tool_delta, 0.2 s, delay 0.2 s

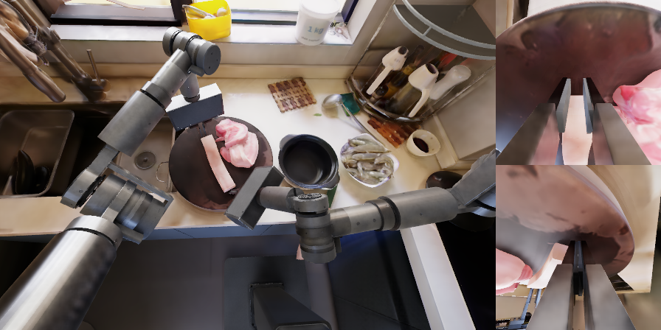R -11 596 169, -45 85 29, -54 0 -84, 0. L -119 596 374, 4 100 -6, 90 -1 44, 11. Camera 654, 5 92 40, 100 -5 0

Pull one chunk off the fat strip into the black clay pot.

R492490509500500499500 L483502504500499500499
